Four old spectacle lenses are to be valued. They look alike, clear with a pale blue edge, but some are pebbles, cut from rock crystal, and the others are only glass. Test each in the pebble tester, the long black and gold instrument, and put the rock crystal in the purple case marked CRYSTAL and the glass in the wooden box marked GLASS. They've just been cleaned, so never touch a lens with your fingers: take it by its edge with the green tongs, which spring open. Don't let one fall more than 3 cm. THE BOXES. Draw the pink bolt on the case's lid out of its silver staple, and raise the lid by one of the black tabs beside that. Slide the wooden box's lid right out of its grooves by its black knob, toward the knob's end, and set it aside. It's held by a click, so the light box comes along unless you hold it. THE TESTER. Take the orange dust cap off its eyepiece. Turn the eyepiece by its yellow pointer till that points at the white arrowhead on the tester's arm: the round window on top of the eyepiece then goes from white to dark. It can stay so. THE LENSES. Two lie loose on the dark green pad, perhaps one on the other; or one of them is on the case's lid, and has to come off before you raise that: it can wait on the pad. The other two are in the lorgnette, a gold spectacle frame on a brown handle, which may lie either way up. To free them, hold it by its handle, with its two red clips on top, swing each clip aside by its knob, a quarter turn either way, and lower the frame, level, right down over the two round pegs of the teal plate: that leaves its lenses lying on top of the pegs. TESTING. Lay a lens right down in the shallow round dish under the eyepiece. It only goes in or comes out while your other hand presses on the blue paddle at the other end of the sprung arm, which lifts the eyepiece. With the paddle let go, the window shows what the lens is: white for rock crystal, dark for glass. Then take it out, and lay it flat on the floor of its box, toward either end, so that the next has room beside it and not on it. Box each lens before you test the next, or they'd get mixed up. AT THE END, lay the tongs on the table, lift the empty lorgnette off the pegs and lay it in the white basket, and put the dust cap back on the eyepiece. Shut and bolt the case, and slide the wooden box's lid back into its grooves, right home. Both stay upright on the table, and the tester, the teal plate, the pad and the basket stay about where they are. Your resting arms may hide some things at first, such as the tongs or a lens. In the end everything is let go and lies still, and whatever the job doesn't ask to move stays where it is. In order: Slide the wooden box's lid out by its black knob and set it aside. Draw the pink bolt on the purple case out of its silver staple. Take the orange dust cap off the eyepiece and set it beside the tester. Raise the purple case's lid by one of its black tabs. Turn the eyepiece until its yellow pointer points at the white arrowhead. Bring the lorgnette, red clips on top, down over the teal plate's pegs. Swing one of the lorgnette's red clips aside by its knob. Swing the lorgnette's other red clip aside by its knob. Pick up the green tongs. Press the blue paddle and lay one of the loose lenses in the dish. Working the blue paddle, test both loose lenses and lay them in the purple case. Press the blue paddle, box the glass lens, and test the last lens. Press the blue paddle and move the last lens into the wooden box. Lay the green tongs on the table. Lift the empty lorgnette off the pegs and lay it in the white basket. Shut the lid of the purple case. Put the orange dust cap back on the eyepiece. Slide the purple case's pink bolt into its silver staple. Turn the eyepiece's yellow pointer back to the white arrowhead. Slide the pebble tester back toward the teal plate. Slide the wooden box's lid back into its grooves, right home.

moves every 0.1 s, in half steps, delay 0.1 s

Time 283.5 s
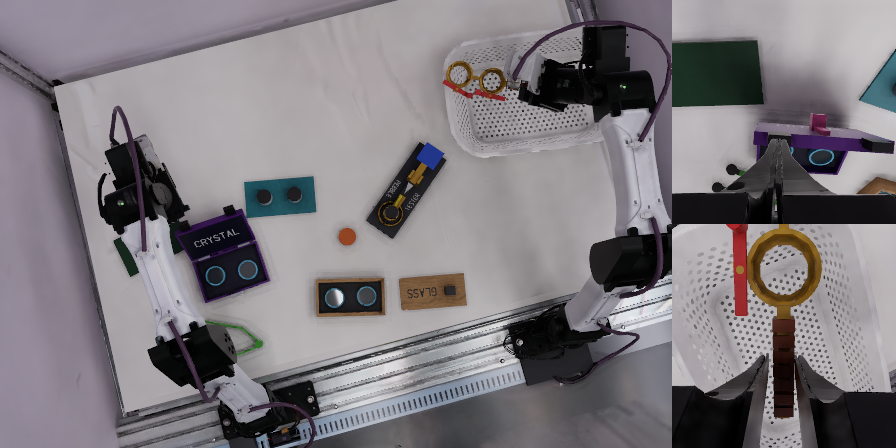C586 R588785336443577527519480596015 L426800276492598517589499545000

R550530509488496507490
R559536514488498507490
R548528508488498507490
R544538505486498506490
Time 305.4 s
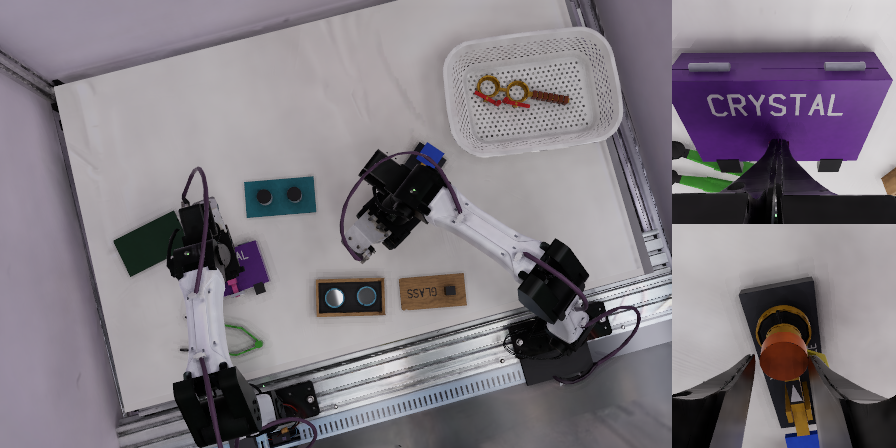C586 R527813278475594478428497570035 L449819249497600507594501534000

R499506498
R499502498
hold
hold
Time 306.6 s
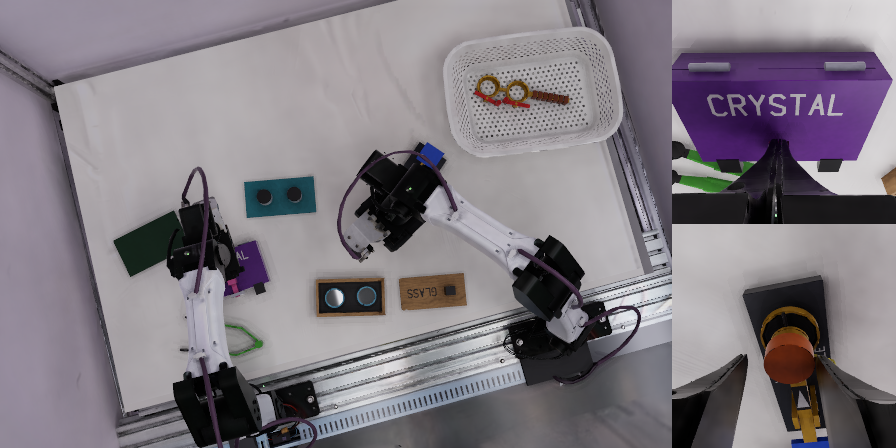C586 R529816278478595477430501571046 L449819249497600507594501534000

R486452504509498513500
R486442504510498516500
R490430505509502517500
R493422504511506518500
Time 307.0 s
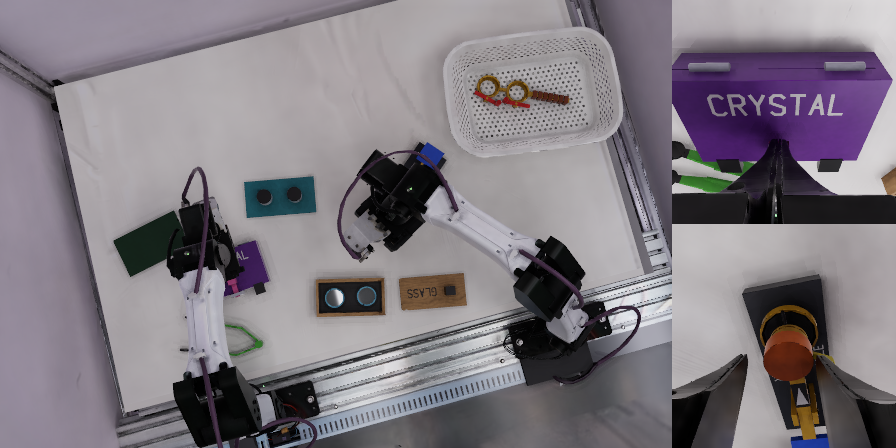C586 R528814278477595478430500571046 L449819249497600507594501534000

R492430506509518511500
R493442504505530504500
R493456508501542496495
R496466507499550491495
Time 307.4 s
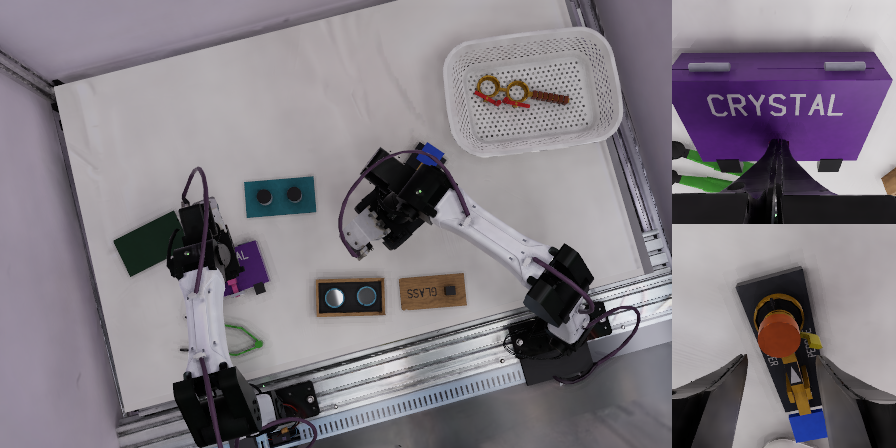C586 R527806279472594483435495576046 L449819249497600507594501534000

R498476506495554488494
R500490506494558486500
R504500507492560485495
R504502507492560485500
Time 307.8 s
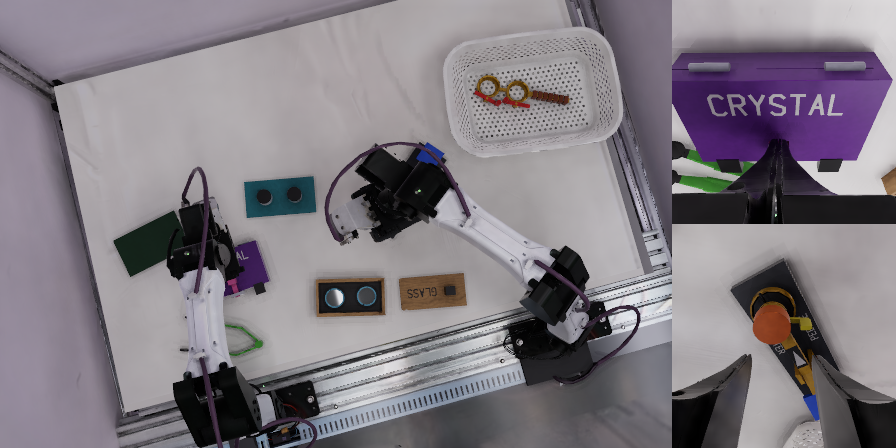C586 R526802281472596489458498591039 L449819249497600507594501534000

R501500509494560486495
R499498510495560488500
R499500510495560488495
R500504508495562488500
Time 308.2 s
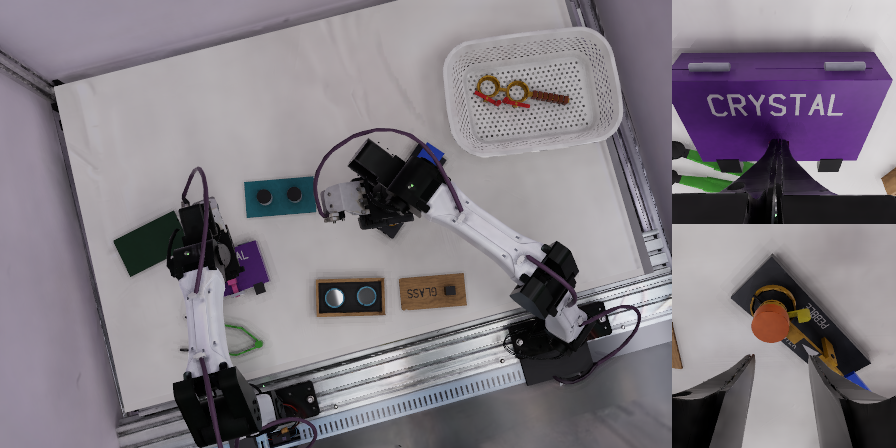C586 R526801283475597493481502598035 L449819249497600507594501534000

R498504512497562489495
R502506515497562491500
R500508515499562491492
R500510515499562491494
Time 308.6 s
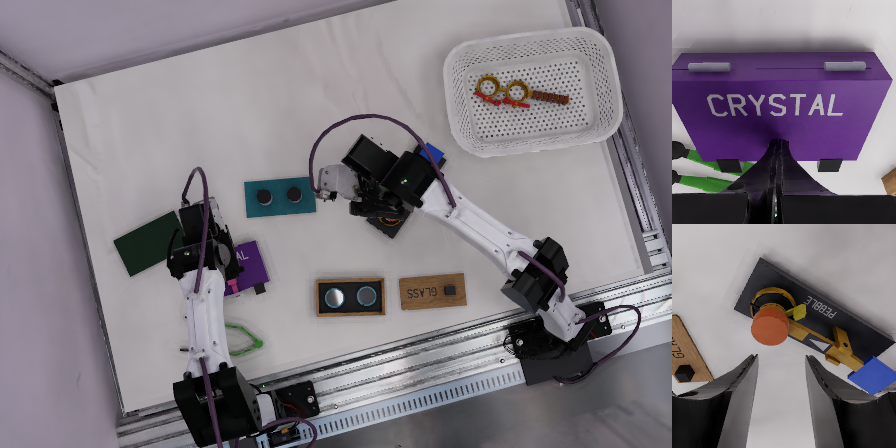C586 R525802284479598498508504600029 L449819249497600507594501534000

R496512513500562494495
R495514515502562494500
R497516516502562494500
R494516519503562497500
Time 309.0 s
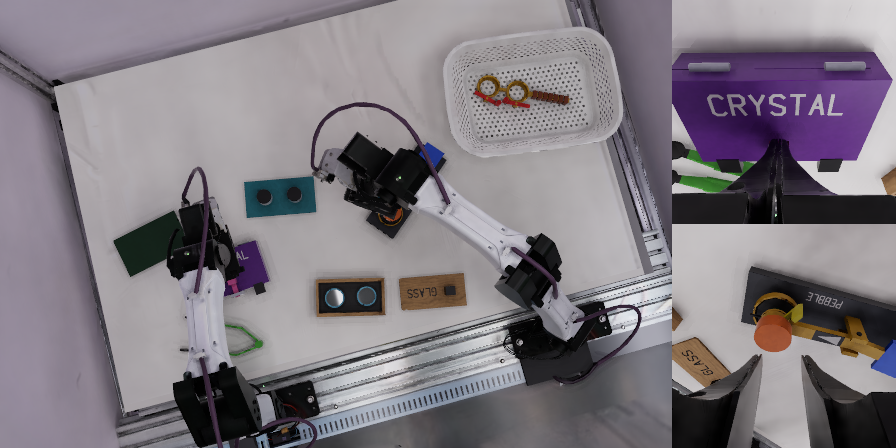C586 R525804285483599503538504592024 L449819249497600507594501534000

R494518521505560497500
R494518521505558497500
R494516521506548500500
R491516522508544502500
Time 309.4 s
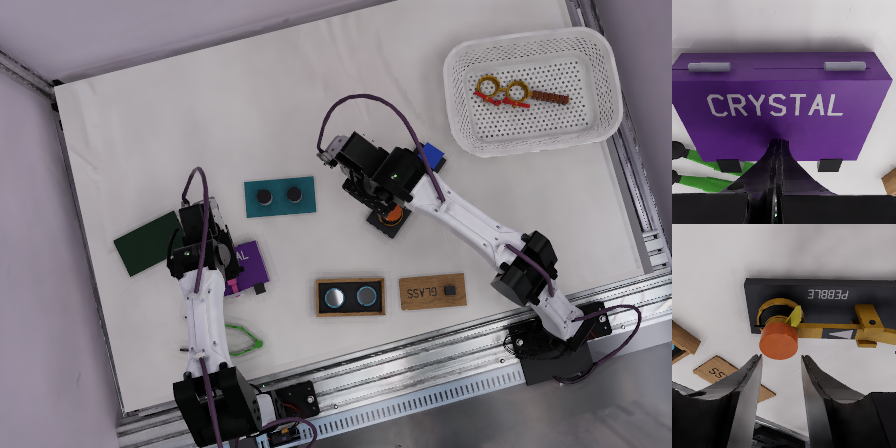C586 R525806285487599506560503580024 L449819249497600507594501534000

R490516524510544503500
R493516523508534502500
R498518520506530500500
R501520517504526499500
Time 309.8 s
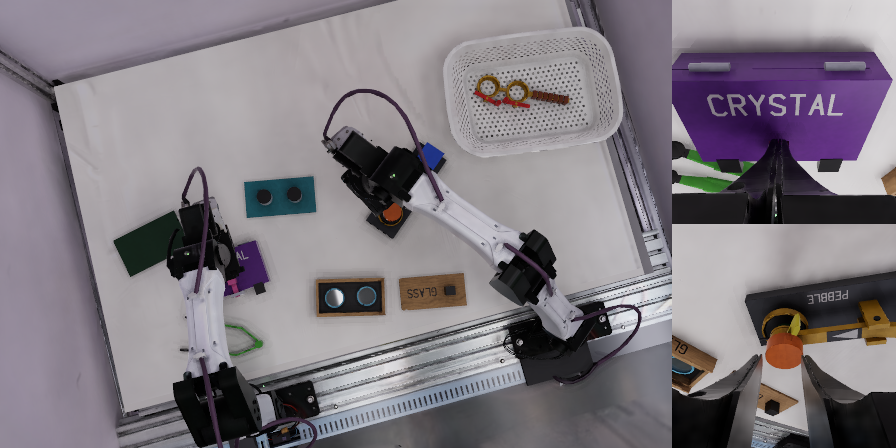C586 R524807286487599510572502570024 L449819249497600507594501534000

R501520517504520499500
R504520516504514499500
R504518516504508499500
R504516516504506499500
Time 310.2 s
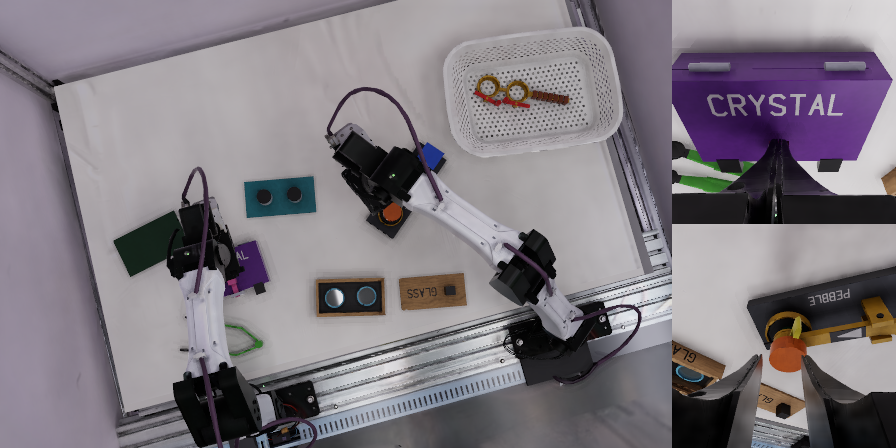C586 R523807286488599511576502565024 L449819249497600507594501534000

R504512516504506499500
R504512516504506499500
R504510514
R505508512
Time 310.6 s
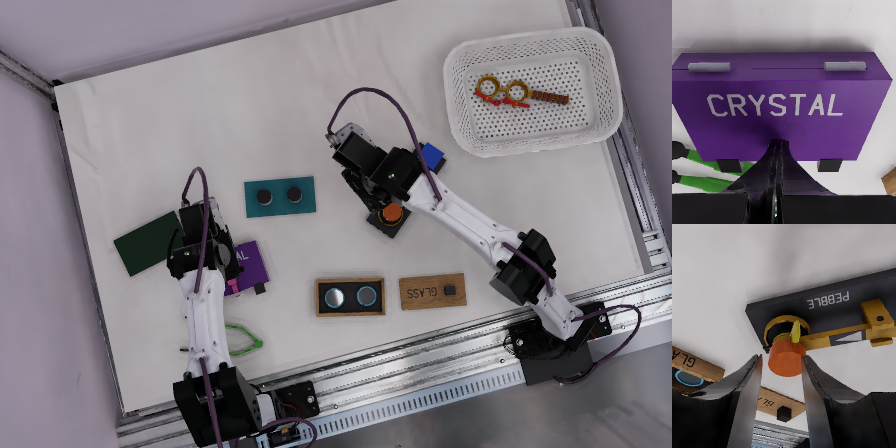C586 R523808287488599512577502564024 L449819249497600507594501534000

R503504509
R503502505
hold
hold
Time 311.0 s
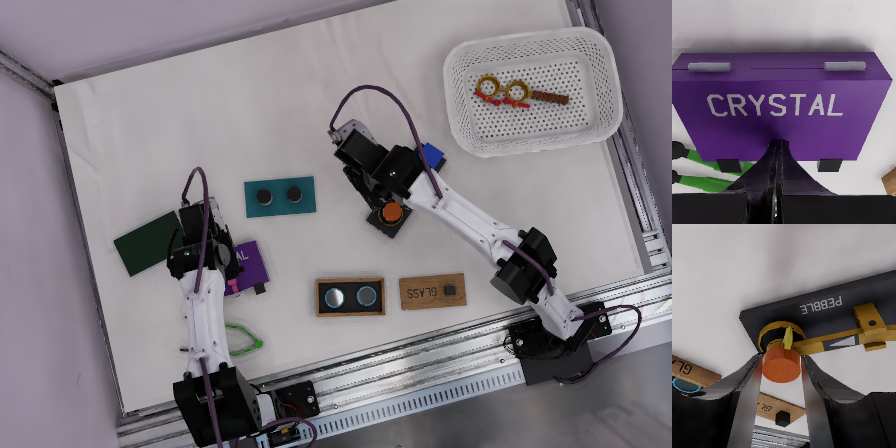C586 R524809289488598513578501563024 L449819249497600507594501534000

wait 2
R502502499500506500500
R504504499500514500500
R506504502500524500500
R507500504502530501500
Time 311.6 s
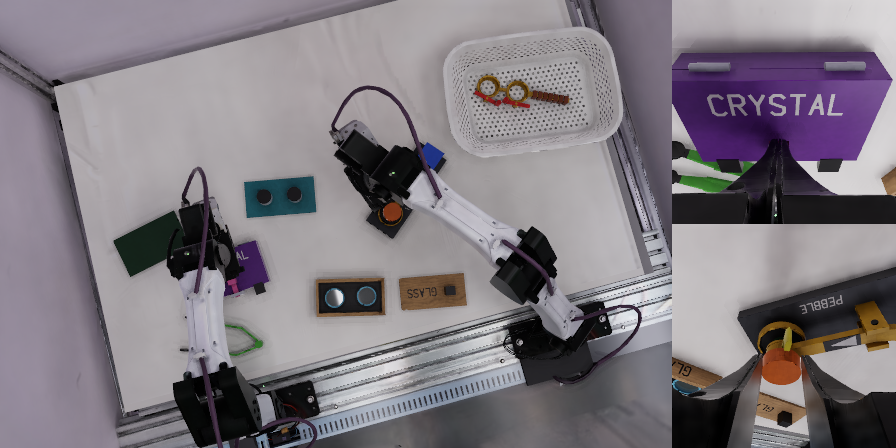C586 R525811288490599513580500560024 L449819249497600507594501534000

R506496508501530502500
R506498508501528502500
R504506507503520503500
R501518504503514503500
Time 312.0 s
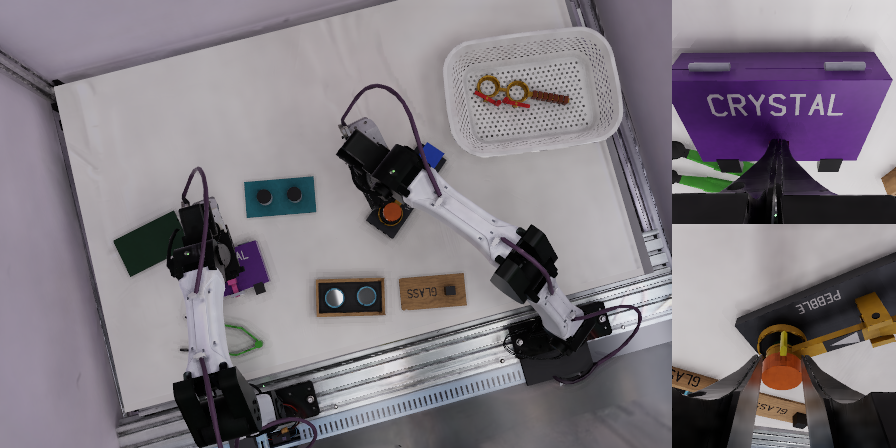C586 R526813288492599513587500549024 L449819249497600507594501534000

R499524504503508503500
R494518506505504506500
R491502510506502506500
R491494508506502506500
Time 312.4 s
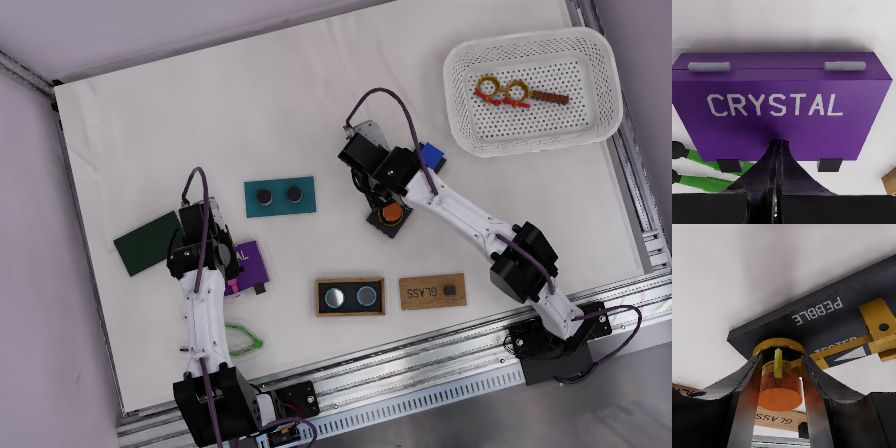C586 R527819288494599512589499546024 L449819249497600507594501534000

R493486508506502506500
R494484505505500506500
R497482503503500503481
R497480503505500504481
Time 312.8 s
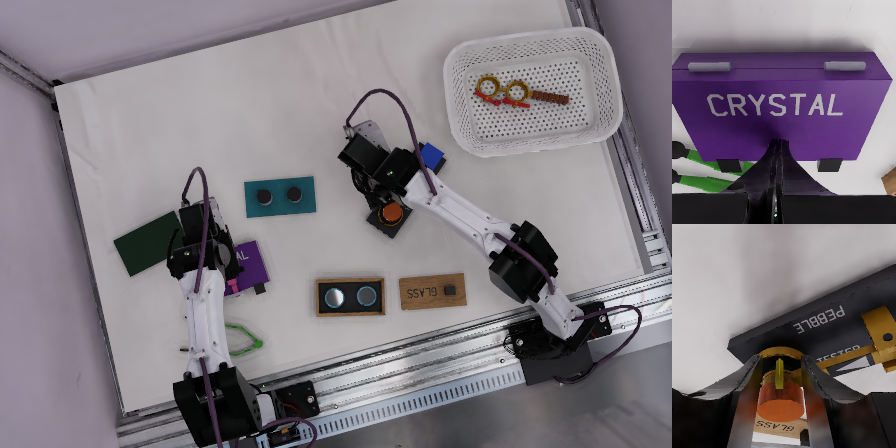C586 R526820288494599513589500545018 L449819249497600507594501534000

R497480503503500503488
R497480503
R499480504
R499480504
R501480504503508503505
R505478506503516503500
R508476507503530503500
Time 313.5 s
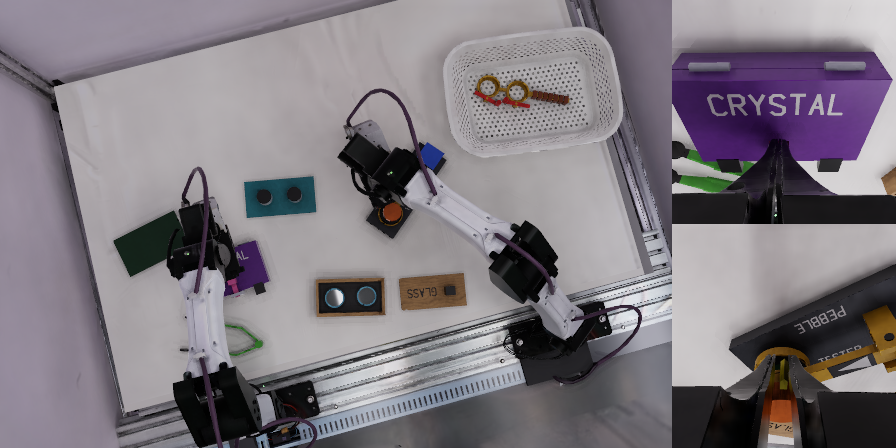C586 R526820288493599514590500543005 L449819249497600507594501534000

R514476509504540501500
R519476508503550503500
R522476509503556503500
R523478507503560503500
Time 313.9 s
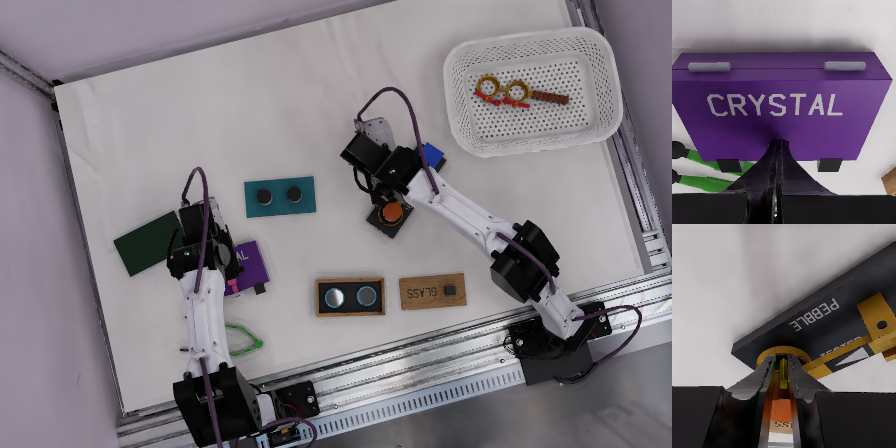C586 R527819289496599514596500529005 L449819249497600507594501534000

R524478505504560501500
R524480503504560501500
R524480503504560501500
R525480501502560501500
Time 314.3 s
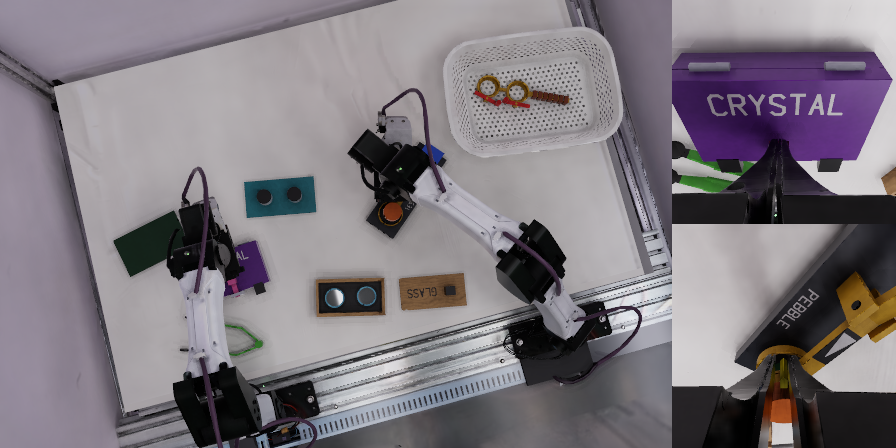C586 R530819289499599516600500504005 L449819249497600507594501534000

R525482501502564501500
R528484498500568500500
R531486495500570500500
R532486491499570498500
